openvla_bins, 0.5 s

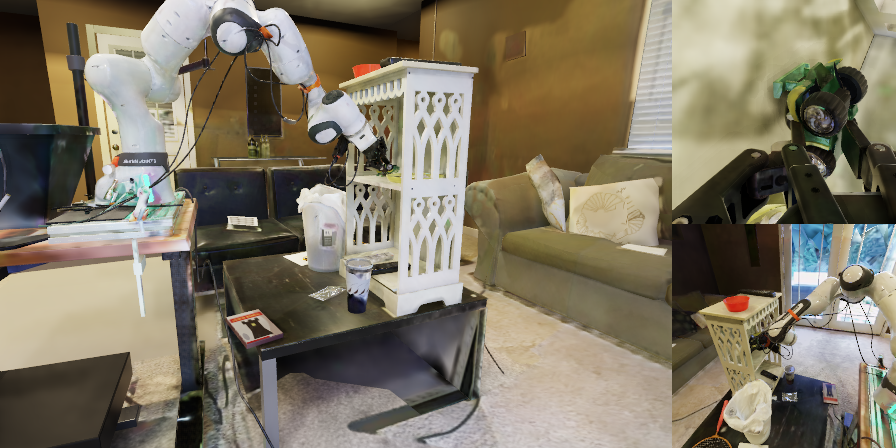R 178 -210 1306, 56 51 66, 35 -86 36, 27. Camera 517, 0 -98 -21

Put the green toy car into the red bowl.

127 128 127 128 128 128 1
